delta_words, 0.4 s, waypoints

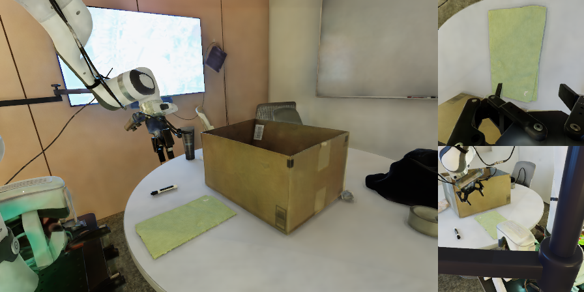R -207 278 736, 23 92 -30, -57 38 73, 88. Camera 477, -2 30 95, 100 6 0

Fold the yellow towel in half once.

R left 2 up 3 near 2 tipaway 0
